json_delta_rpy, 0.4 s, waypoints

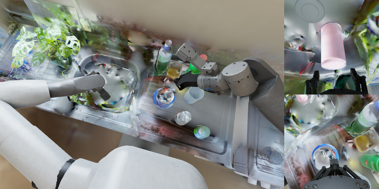R 411 -34 381, 22 52 -82, 91 -42 -3, 0. L 391 427 167, 30 47 -83, -85 53 0, 71. Camera 141 38 923, 30 8 -95, 27 -96 0

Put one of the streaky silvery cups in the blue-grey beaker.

{"right": {"position": {"x": -3.3, "y": -107.6, "z": -83.6}, "rotation": {"roll": -1.2, "pitch": -2.5, "yaw": -15.8}}, "left": {"position": {"x": -0.1, "y": -0.2, "z": 0.0}, "grip": 1.00}}
